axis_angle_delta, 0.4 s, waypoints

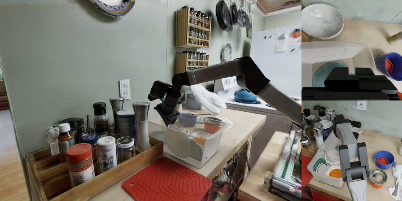R 469 267 37, 54 -20 -82, -8 -98 18, 0. Camera 23 757 312, 74 -64 -21, -65 -76 -2

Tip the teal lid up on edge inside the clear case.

position: 0.7 0.3 -1.4; rotation: 0.16 -0.99 0.00 1.9
